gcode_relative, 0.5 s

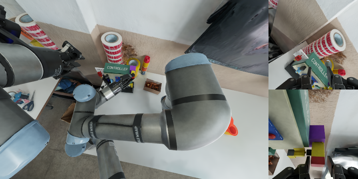R 345 -62 301, 51 -86 -1, 0 -1 100, 40. L 334 176 485, 67 -21 -71, 39 -71 58, 36. Camera 69 6 762, 37 -13 -92, -15 -99 7

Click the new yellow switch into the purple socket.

T1 G91 G1 X-5.6 Y8.6 Z0.0 A0.0 B0.0 C0.0 S39.0
T2 G91 G1 X0.0 Y0.0 Z0.0 A0.0 B0.0 C0.0 S36.3
